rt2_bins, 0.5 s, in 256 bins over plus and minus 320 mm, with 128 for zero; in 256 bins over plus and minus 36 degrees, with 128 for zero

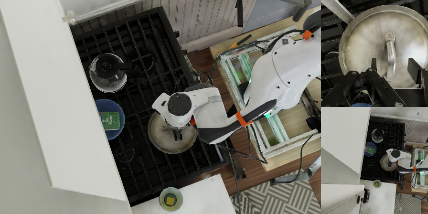R 400 14 185, -1 -1 -100, 27 96 -1, 53. Camera 559 264 1640, -9 -23 -97, -93 37 0

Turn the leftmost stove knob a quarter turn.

0 104 129 147 96 169 150 17
